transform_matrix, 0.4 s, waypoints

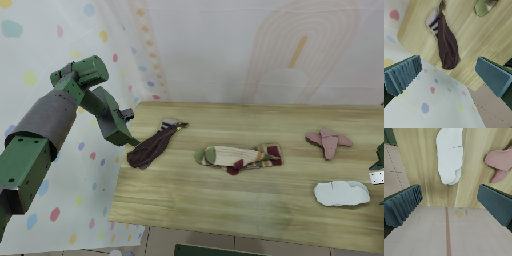R 397 -392 154, 1 -13 -99, 100 8 0, 86. L 496 318 192, 9 -11 -99, -83 -56 -1, 86. Camera 221 16 817, 42 15 -89, 11 -99 -12
right matrix: -0.078 0.997 0.007 0.397 0.989 0.079 -0.126 -0.392 -0.126 -0.003 -0.992 0.154; gripper: 0.086
left matrix: 0.553 -0.829 0.086 0.496 -0.821 -0.560 -0.111 0.318 0.140 -0.009 -0.990 0.192; gripper: 0.086

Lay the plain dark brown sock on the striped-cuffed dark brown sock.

right matrix: -0.074 0.997 0.005 0.398 0.990 0.074 -0.122 -0.389 -0.122 -0.004 -0.993 0.171
left matrix: 0.553 -0.829 0.086 0.496 -0.821 -0.559 -0.111 0.318 0.140 -0.009 -0.990 0.192
